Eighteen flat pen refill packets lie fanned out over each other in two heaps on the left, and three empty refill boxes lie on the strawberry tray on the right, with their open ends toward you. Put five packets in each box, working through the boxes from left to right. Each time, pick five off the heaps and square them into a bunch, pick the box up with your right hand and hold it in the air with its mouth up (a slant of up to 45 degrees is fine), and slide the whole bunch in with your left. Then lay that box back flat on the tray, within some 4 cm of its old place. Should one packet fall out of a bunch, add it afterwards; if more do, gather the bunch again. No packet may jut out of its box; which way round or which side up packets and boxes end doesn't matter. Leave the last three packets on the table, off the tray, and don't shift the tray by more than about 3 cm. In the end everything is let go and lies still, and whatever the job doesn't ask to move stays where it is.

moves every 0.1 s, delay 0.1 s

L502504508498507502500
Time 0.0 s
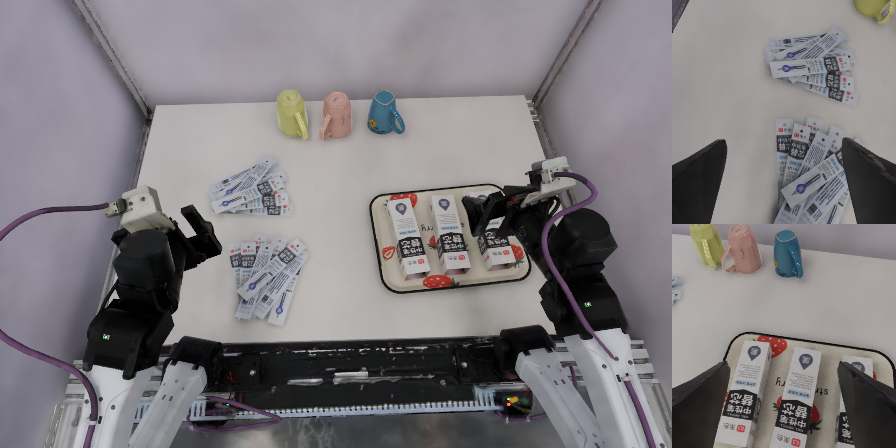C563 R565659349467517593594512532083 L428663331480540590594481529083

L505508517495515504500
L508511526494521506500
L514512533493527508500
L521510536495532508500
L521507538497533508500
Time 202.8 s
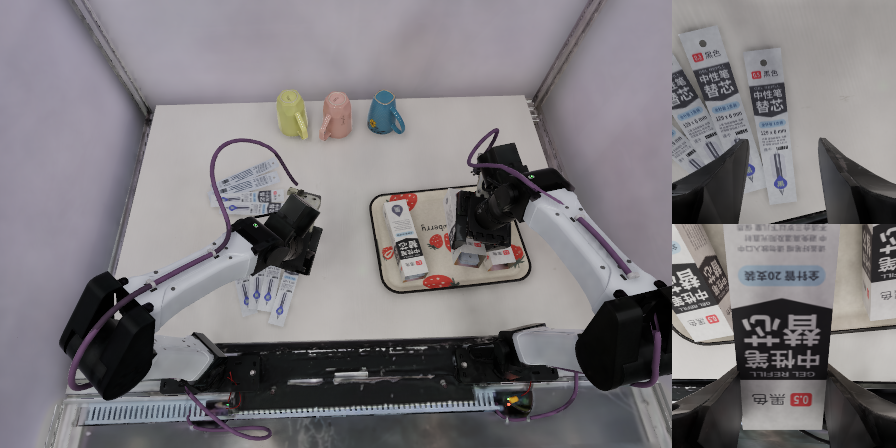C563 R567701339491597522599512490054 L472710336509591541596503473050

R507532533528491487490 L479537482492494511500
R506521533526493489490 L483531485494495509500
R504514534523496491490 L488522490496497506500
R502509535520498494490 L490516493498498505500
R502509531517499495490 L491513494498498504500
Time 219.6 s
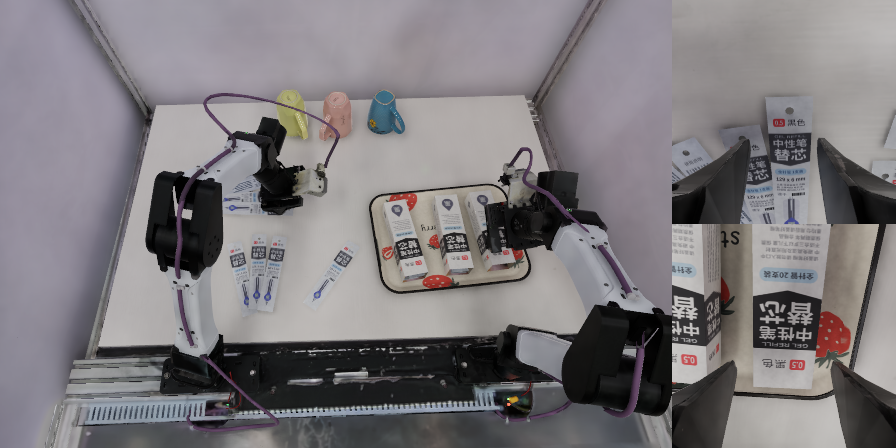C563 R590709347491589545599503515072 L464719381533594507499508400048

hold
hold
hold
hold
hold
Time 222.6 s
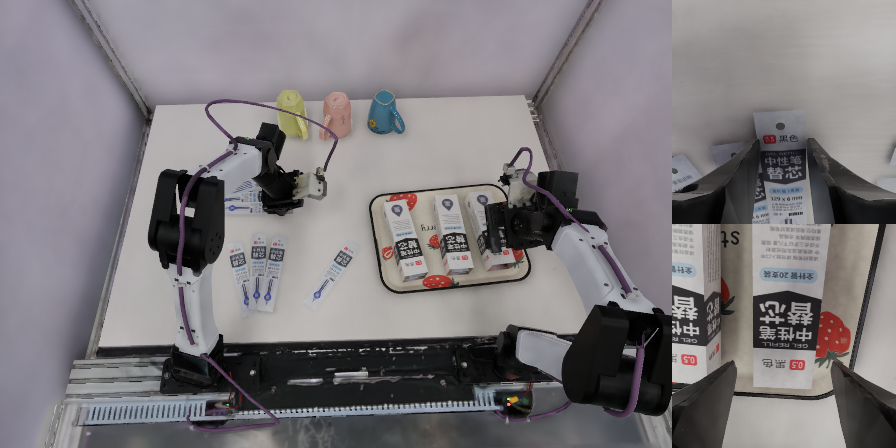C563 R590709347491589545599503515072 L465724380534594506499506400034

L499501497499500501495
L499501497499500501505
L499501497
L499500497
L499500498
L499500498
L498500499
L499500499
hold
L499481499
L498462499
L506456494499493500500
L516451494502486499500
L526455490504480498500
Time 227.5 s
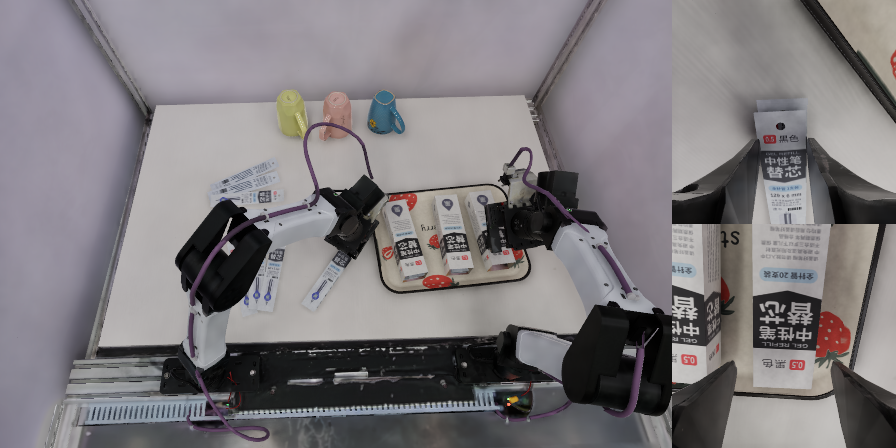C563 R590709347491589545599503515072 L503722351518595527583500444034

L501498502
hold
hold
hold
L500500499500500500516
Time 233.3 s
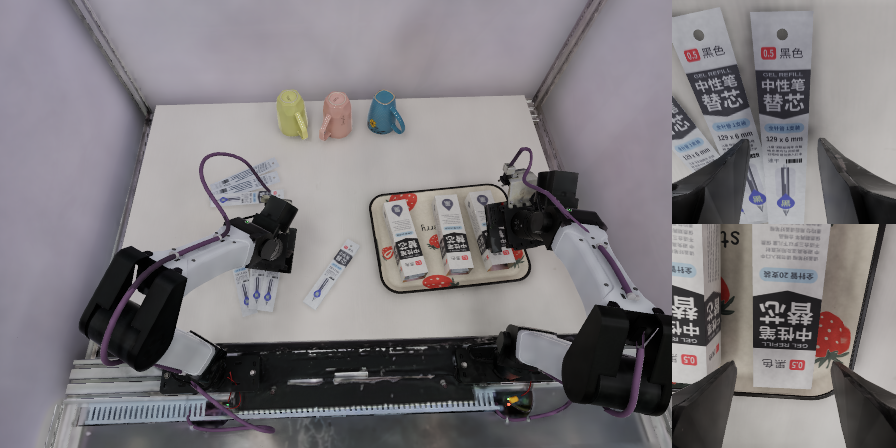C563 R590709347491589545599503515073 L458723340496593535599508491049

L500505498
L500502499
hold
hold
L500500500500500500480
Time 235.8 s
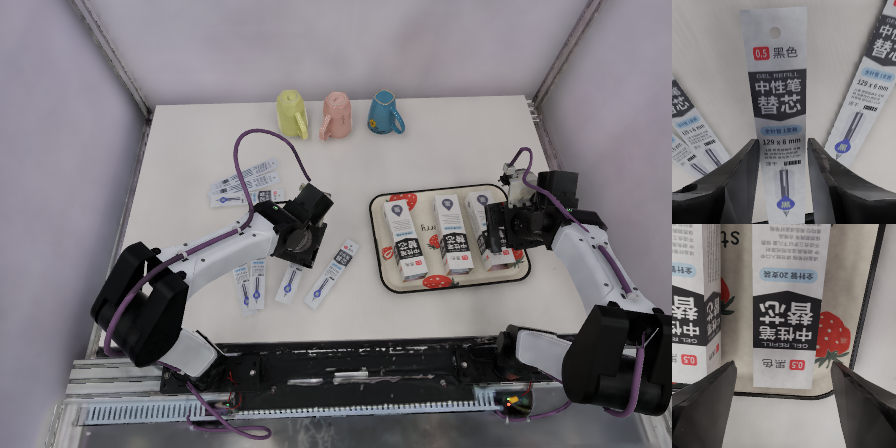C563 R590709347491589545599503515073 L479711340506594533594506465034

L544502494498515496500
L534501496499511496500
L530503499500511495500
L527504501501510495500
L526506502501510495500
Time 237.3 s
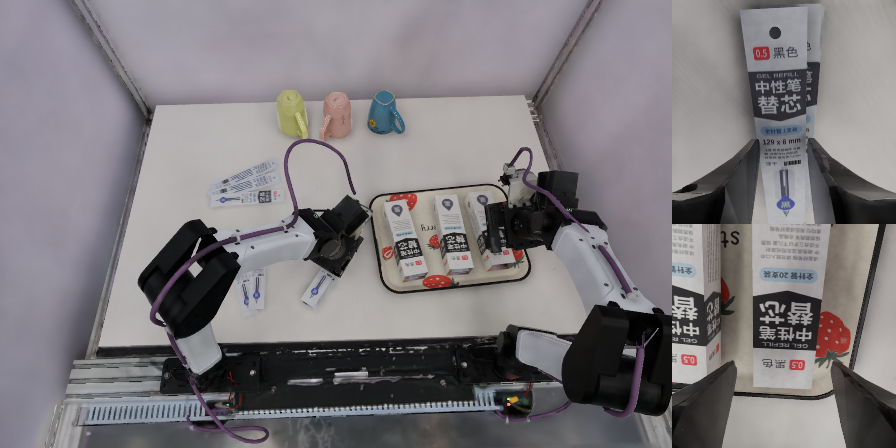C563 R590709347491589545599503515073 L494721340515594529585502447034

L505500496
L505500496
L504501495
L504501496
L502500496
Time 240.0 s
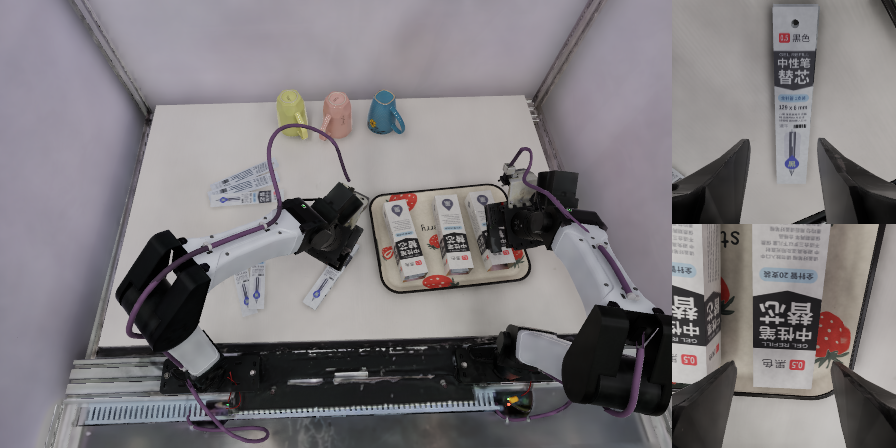C563 R590709347491589545599503515073 L489709341517593532589499453048

L443506507498478506500
L445505508499478504500
L447505510500478504500
L447506510500478503500
L449508510500478503500
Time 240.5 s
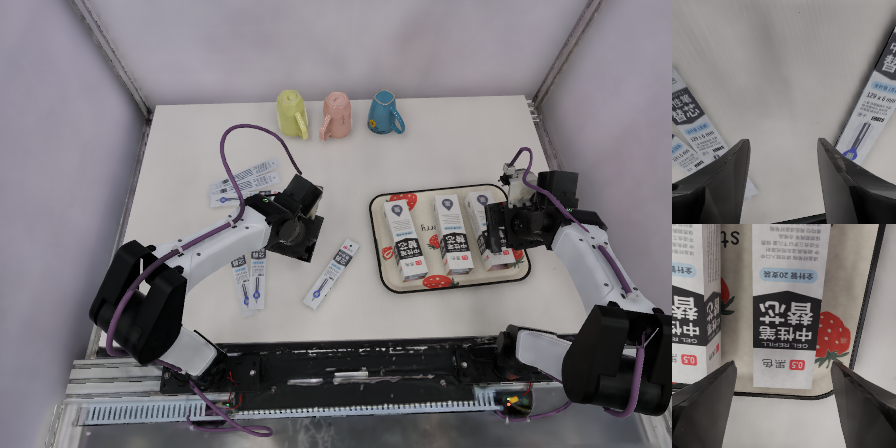C563 R590709347491589545599503515073 L469711344505595532597502477048

L464506507501484503500
L469506508502485502500
L474506509503487502500
L472506510502486501500
L476505509502488501500
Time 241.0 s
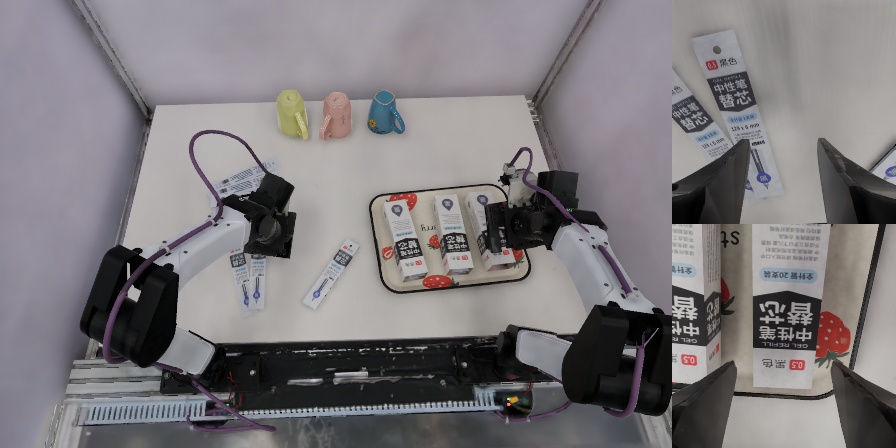C563 R590709347491589545599503515073 L457715345498595531600505493048

L482506509503490501500
L486508507502492501500
L486509506502492501500
L486508506502492501500
L487509505501493502500
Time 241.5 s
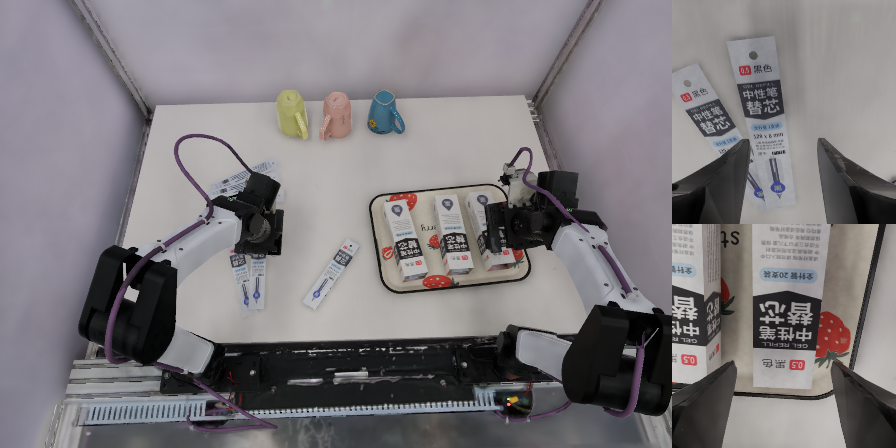C563 R590709347491589545599503515073 L452716346496595532600505500048

L488510505501494502500
L488510505501493502500
L487511504500494502500
L489510503500494502500
L491507503500495502500
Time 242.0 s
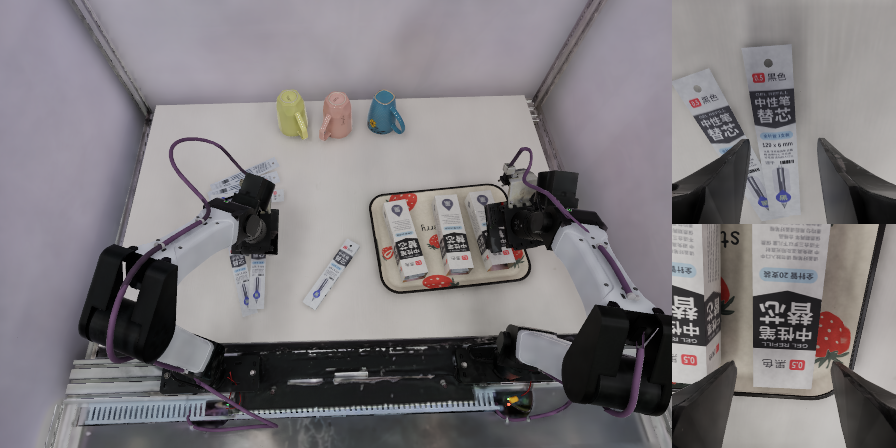C563 R590709347491589545599503515073 L450718347495594533600505503048

L493506502500496502500
L494506501499496502500
L493506501499496502500
L493506500499496502500
L494504501500497501500
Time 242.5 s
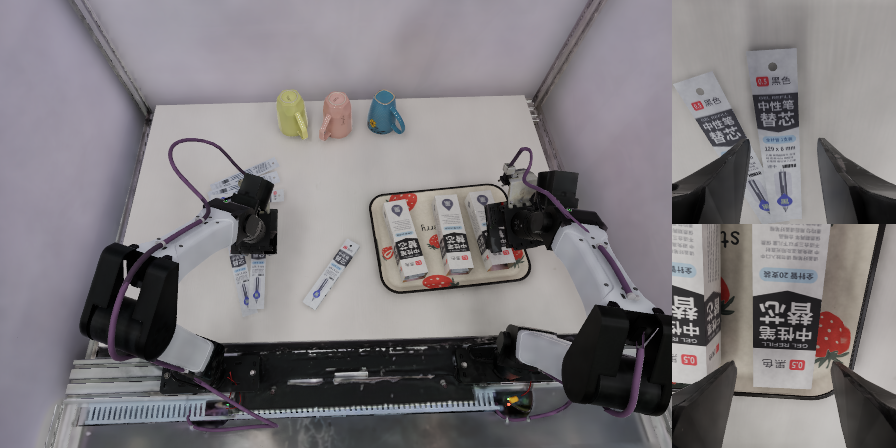C563 R590709347491589545599503515073 L449719347494594533600505504048

L496502500
L498501500
hold
hold
hold
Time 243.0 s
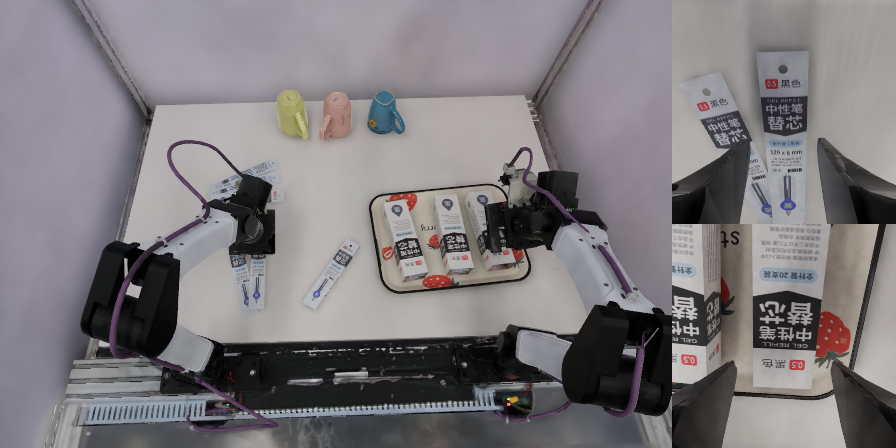C563 R590709347491589545599503515073 L448720347492594533600506507048

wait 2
L500503500
L500506500
L500509500
L500508500
L500508501
L501508502
L501508502
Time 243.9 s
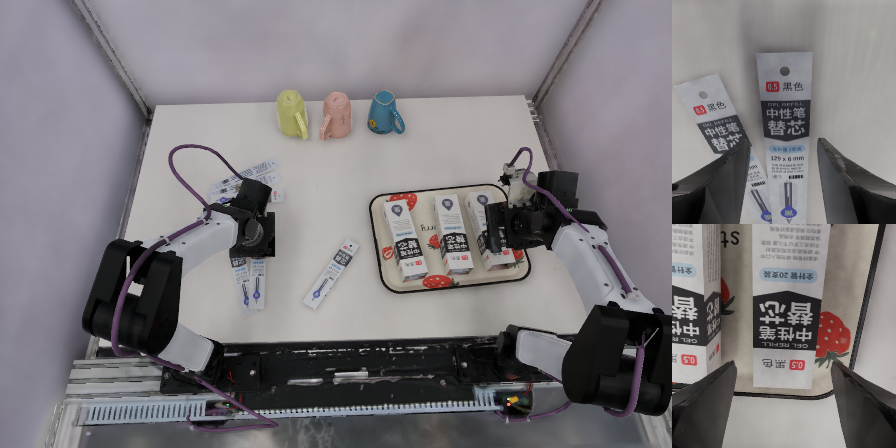C563 R590709347491589545599503515073 L448722347492594533600506507048

L501508501
L501506500
L501503501
L501502501
hold
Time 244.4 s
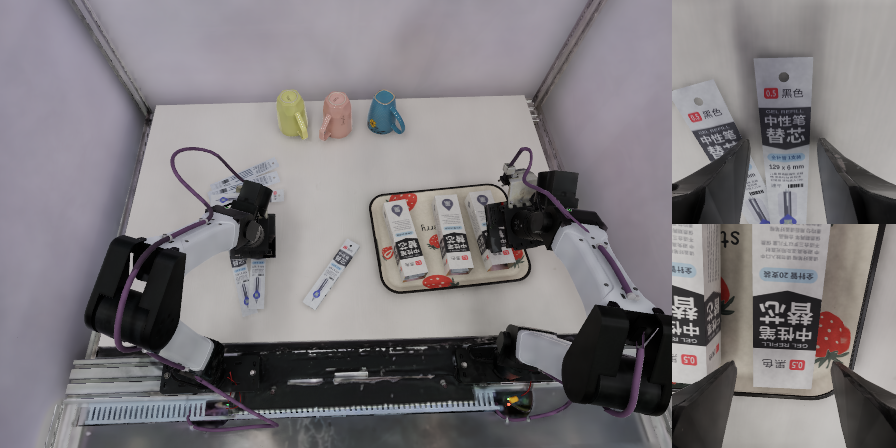C563 R590709347491589545599503515073 L448724347492594533600506507048

hold
L501501500499500499480
L500501500499500499480
L501500500499500499485
L501500500499501500495
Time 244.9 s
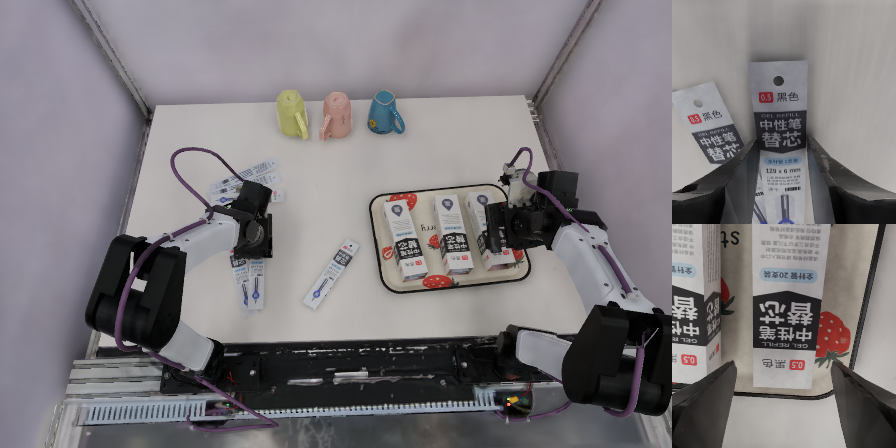C563 R590709347491589545599503515073 L448724347492594533600505507034

L501500500499501500495
L501500500499501500495
L501500500499500500505
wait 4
L501481500
L501462500
L510455499500505499500
L520454498501510498500
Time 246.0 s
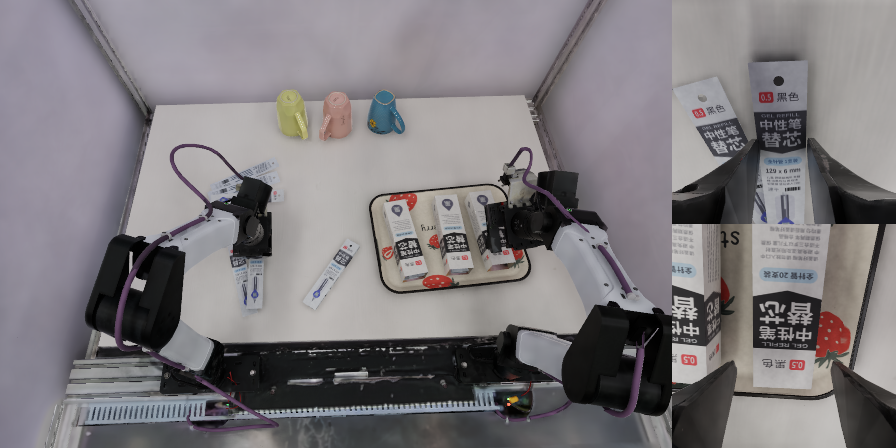C563 R590709347491589545599503515073 L448719348492594532600506507034

L530466492500514498500
L538477487498517499500
L543484487498517499500
L544487489499517499500
L546490491499516499500
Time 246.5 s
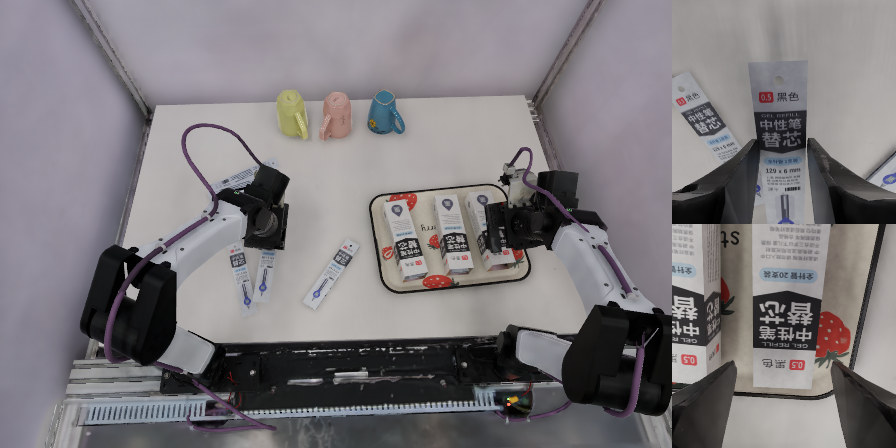C563 R590709347491589545599503515073 L461710348500594534599504490034

L547493491499516499500
L548494492499516499500
L549495492499516498500
L548496493499515498500
L547497493500515498500
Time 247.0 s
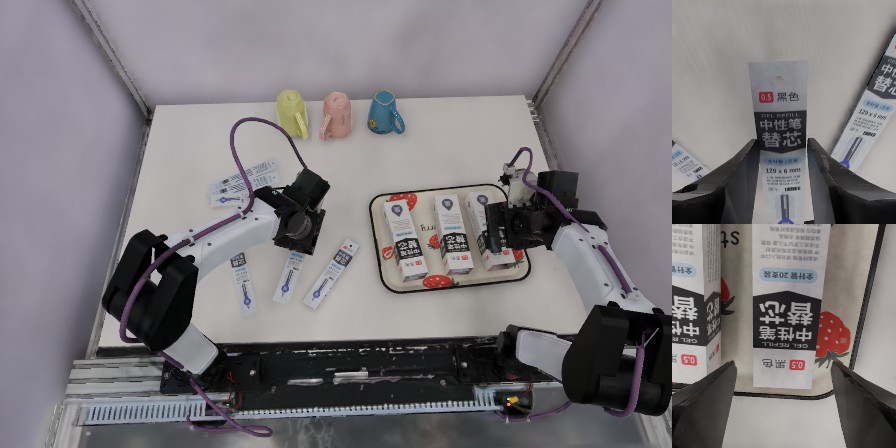C563 R590709347491589545599503515073 L479711346507595532595503470034

L546500493500516498500
L544501493500516498500
L533499496501512498500
L529501499501512497500
L525503500502511496500
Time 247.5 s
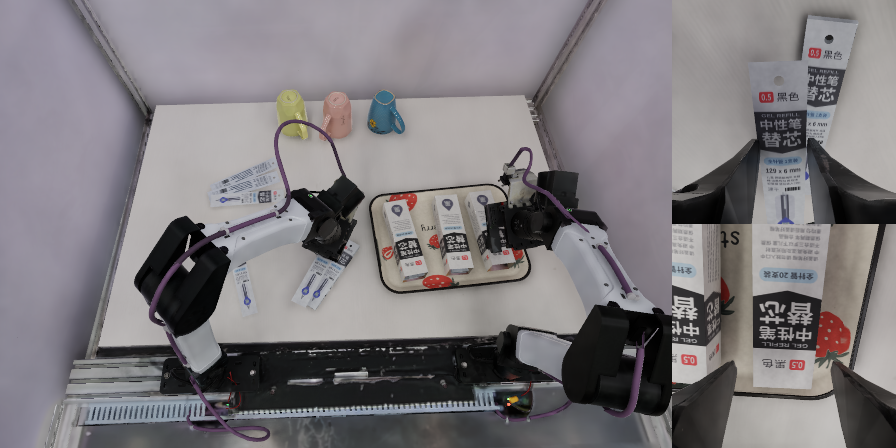C563 R590709347491589545599503515073 L491714344511596528590503456034

L525504501502511496500
L523503501503510496500
L520502501503507496500
L517500503503505496500
L514502503503504496500
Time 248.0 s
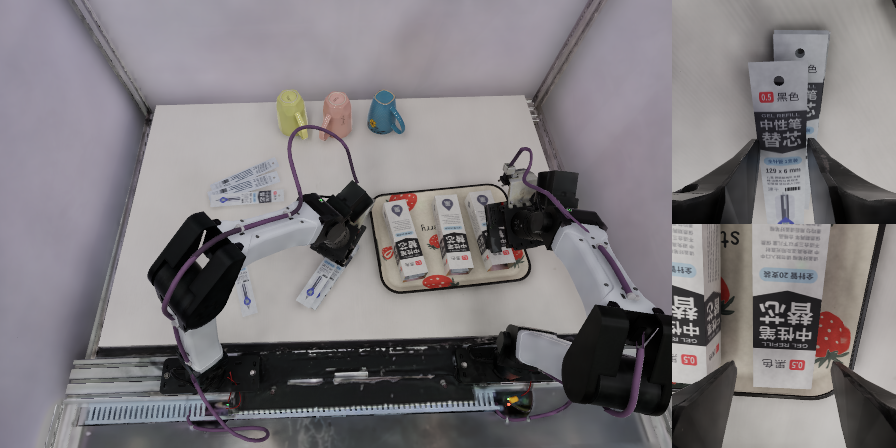C563 R590709347491589545599503515073 L495718344513595527586502449034

L512503501502503497500
L511504500502503497500
L510506499501503497500
L509505498501503498500
L507504496501503498500
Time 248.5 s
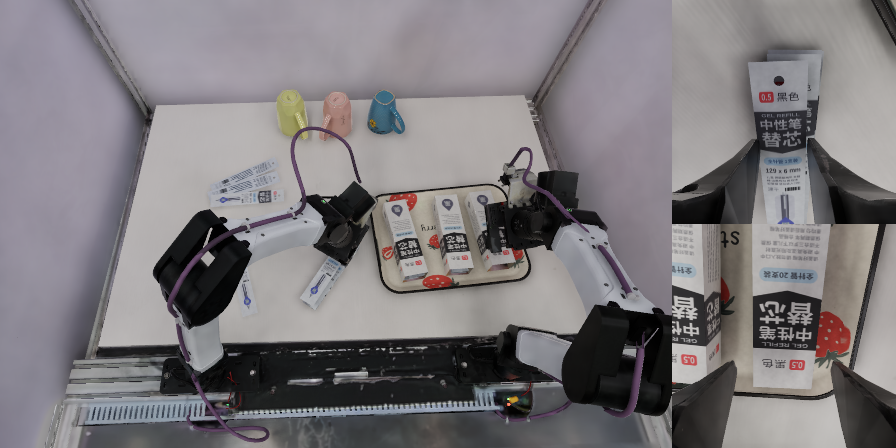C563 R590709347491589545599503515073 L497720346515595528586502449034

L506502495500503499500
L505500495500503499500
L505499496500503499500
L505499496
L505499496
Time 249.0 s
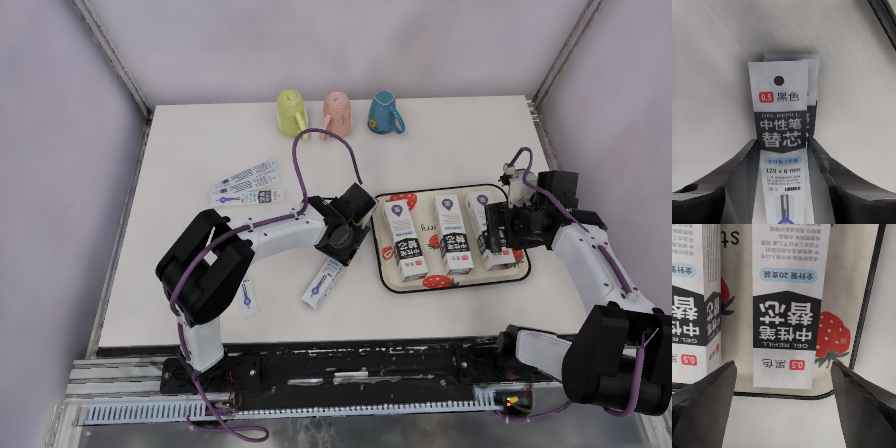C563 R590709347491589545599503515073 L498721345516595528585501448034

L503499497
L502499499
hold
hold
hold
L499499500501499499515
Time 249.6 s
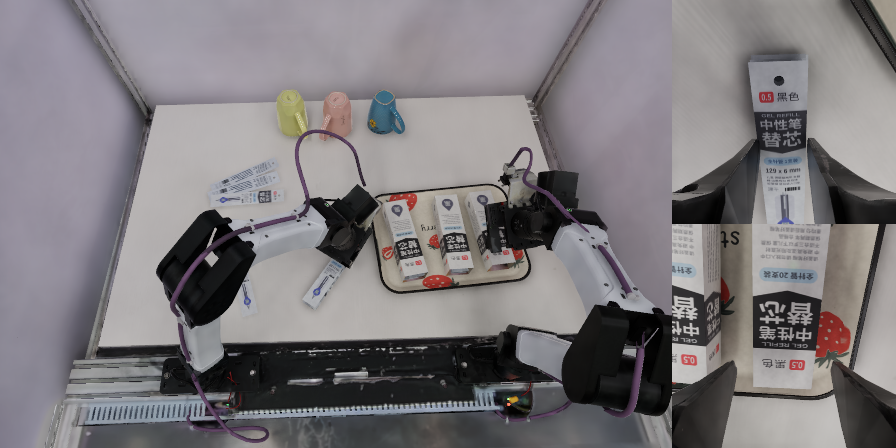C563 R590709347491589545599503515073 L499721345517595528584501446034

L499499500501499499515
L499498500501499499513
L501495502
L502475503
L502457502
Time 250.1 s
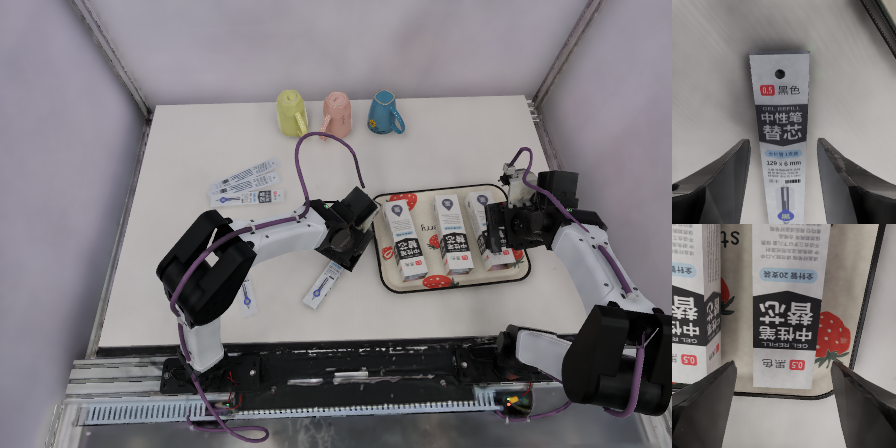C563 R590709347491589545599503515073 L498722344516595527584501446048

L493455509501504499500
L484460516501509500500
L472478520500514502500
L463492522499516504500
L463496524499518504500
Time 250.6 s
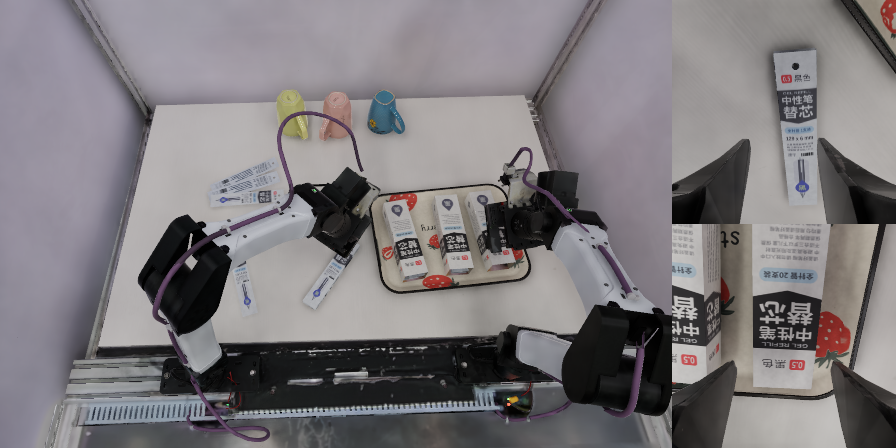C563 R590709347491589545599503515073 L494710350520594529580501440048

L465496523500520503500
L465496523500521502500
L465496524500522501500
L465497525500522501500
L466498526500522501500
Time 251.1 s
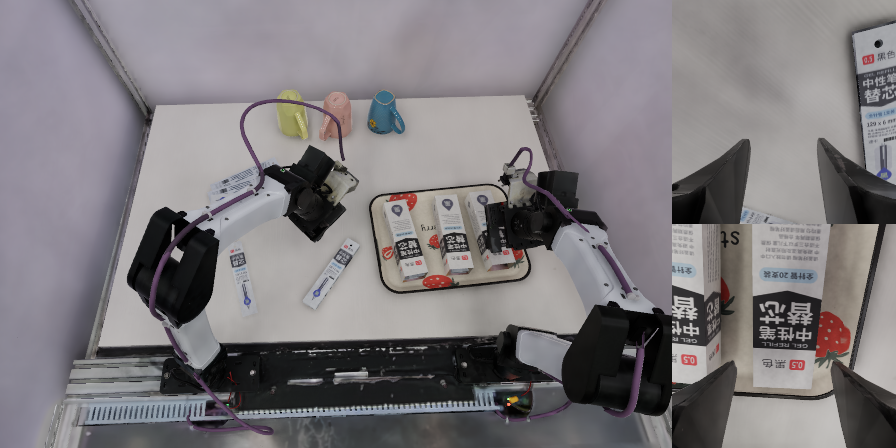C563 R590709347491589545599503515073 L479710360523594525567504426048

L467499527500522500500
L468502529499523500500
L467507528498523501500
L467510526497523501500
L468510523497523501500
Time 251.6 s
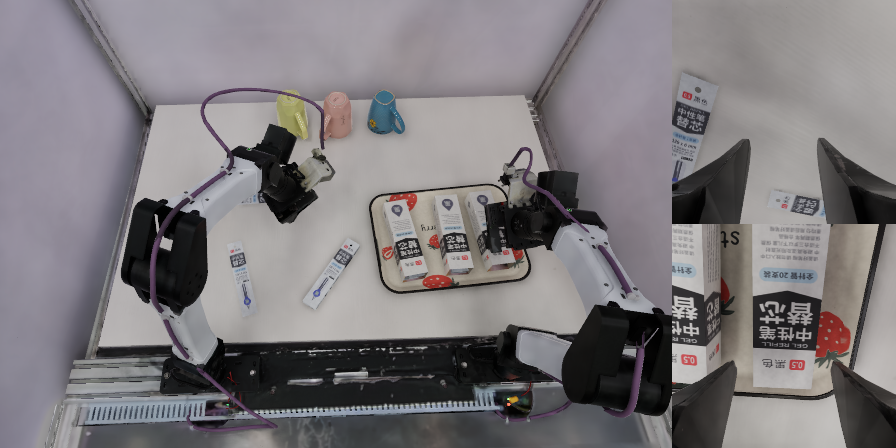C563 R590709347491589545599503515073 L465710372527593523550507413048

L469509523497522500500
L470510522497522500500
L471511521497522500500
L481510511496517500500
L484511508496516499500
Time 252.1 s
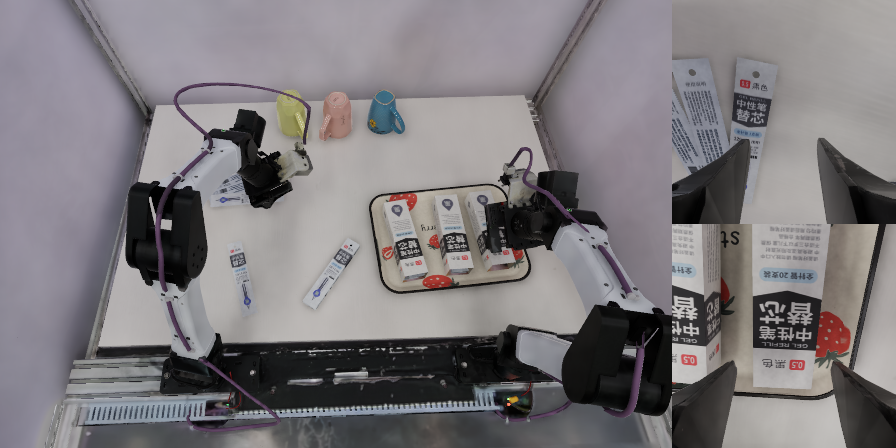C563 R590709347491589545599503515073 L453713383529594519530510405048

L487510506496515499500
L486510508496513498500
L488510505495510498500
L490511502495507498500
L494511500495506498500
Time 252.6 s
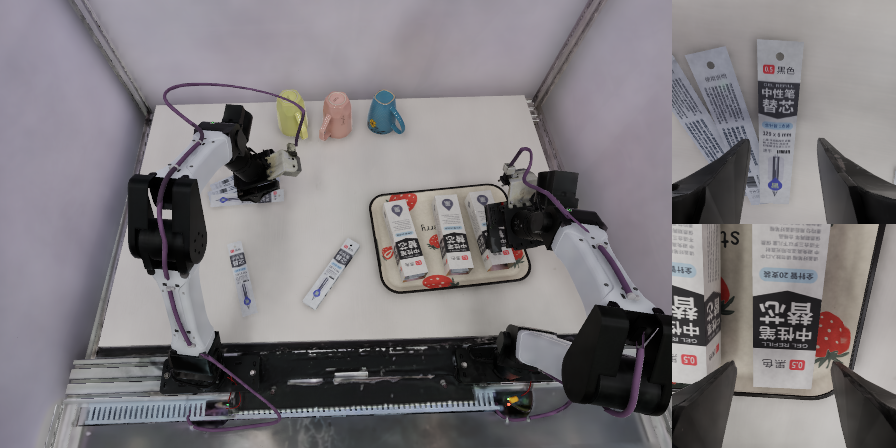C563 R590709347491589545599503515073 L448715387530594516518511402048

L495511500495505498500
L495511500495504498500
L494510500495503498500
L494510500495503498500
L494510500495503497500
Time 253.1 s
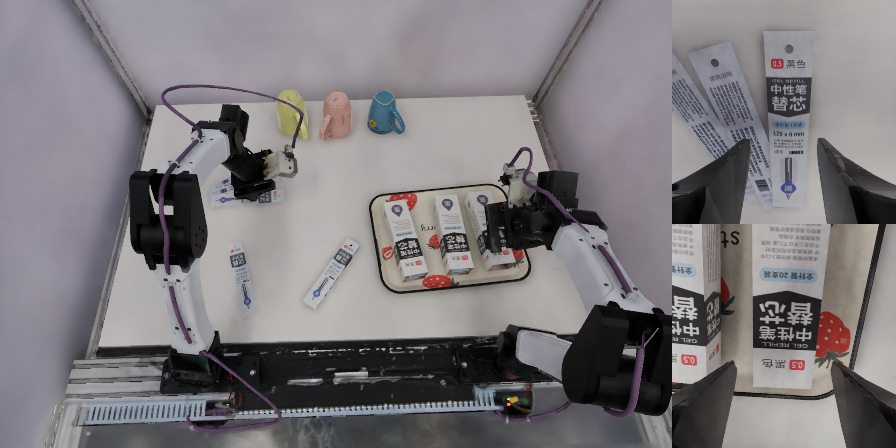C563 R590709347491589545599503515073 L446717389530594515513511401048

L496509499495502497500
L498508496494501497500
L500506495494501497500
L501505494495501497500
L501505494495500497500
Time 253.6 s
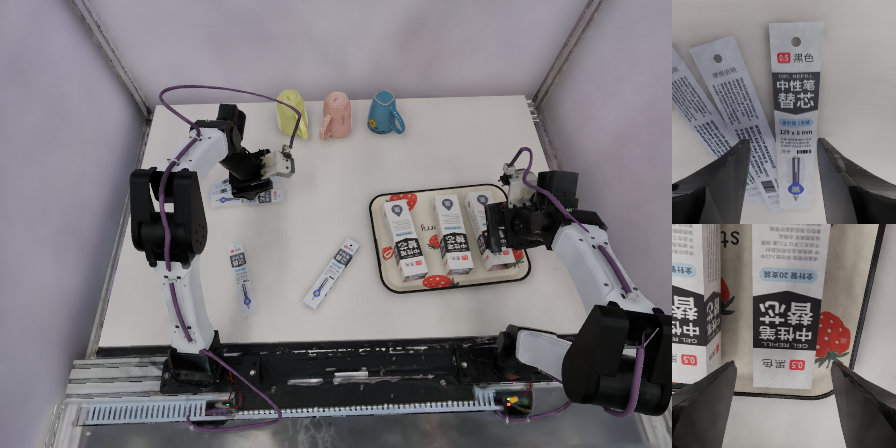C563 R590709347491589545599503515073 L445718391531594514511511401048

L500506493495500498500
L500505494495500498500
L499504496496500499500
L500501498
hold
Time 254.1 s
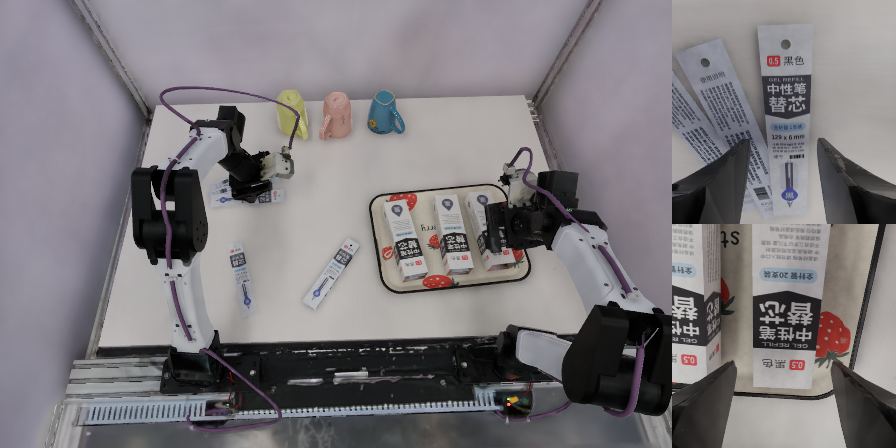C563 R590709347491589545599503515073 L445719389533594510511507401048

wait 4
L500503501
L500506501
L500509501
L500510500
L500513500
L500515499
L500517498
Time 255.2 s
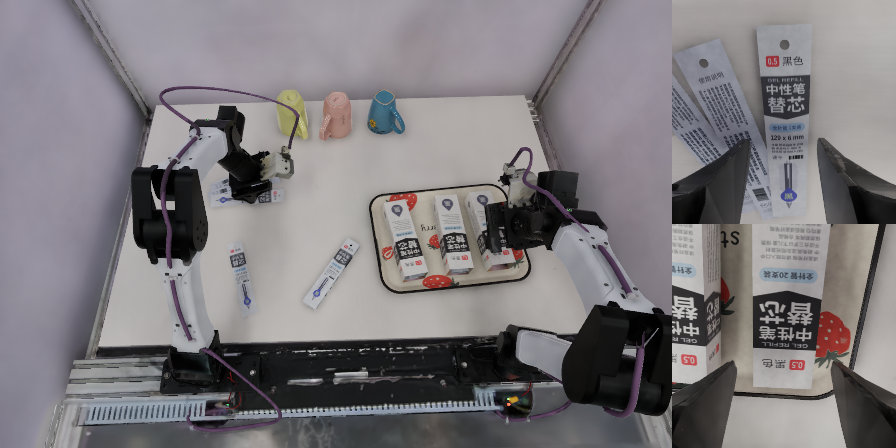C563 R590709347491589545599503515073 L445720389533594510511507401048

L500517497
L500514498
L500512498
L500510498
L499509498
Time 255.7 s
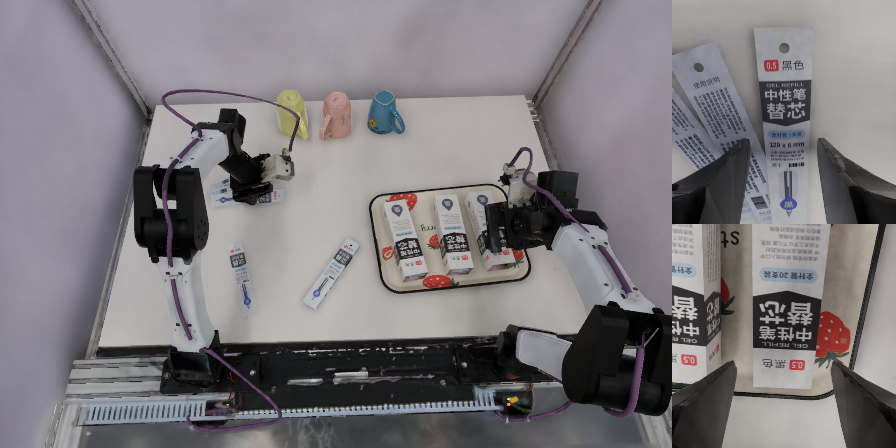C563 R590709347491589545599503515073 L445722389533594510511506401048

L499509497
L499509497
L500509497
L500506499
L500503501
